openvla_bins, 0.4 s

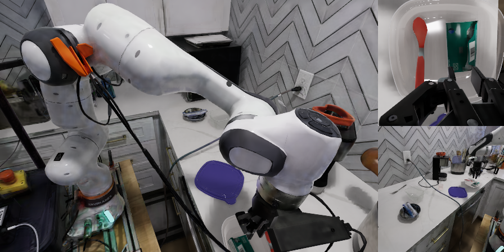R 168 273 475, -7 82 56, -98 4 -20, 28. Camera 592, -2 -82 -57

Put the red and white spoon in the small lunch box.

149 147 155 128 142 123 80
